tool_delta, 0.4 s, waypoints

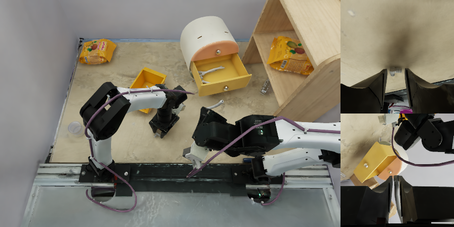R 102 601 311, -37 67 64, -76 -62 20, 13. L -56 862 351, -3 100 -3, 81 0 -59, 37. Camera 879, -1 89 46, 100 1 0

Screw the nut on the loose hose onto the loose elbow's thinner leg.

R500500500500500500487 L500500503500500500492
